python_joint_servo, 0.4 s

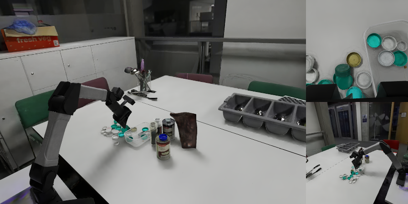R joints 17 126 98 -33 10 24, 484 138 69, 51 -3 -86, -15 -99 -6, 19. Camera -49 -652 640, 65 64 -41, 68 -73 -6
arm.servo_j([0.302, 2.197, 1.715, -0.580, 0.179, 0.421])
arm.gripper.move(0.019)

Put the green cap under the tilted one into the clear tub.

arm.servo_j([0.312, 2.226, 1.690, -0.570, 0.194, 0.448])
arm.gripper.move(0.020)
